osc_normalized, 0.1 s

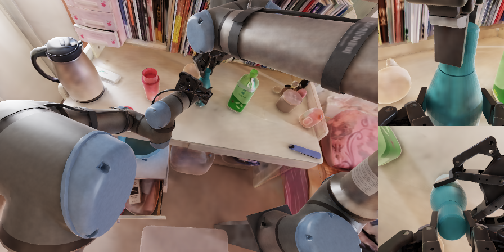R 593 -274 183, 1 0 -100, -30 95 0, 32. L 593 -276 112, 61 -73 -31, -77 -64 0, 63. Camera 114 -38 655, 47 -20 -86, -24 -97 10

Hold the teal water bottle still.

[0.000, 0.000, 0.000, -0.003, 0.001, -0.145, 1.00, 0.000, 0.000, 0.000, 0.000, 0.000, 0.000, 0.48]
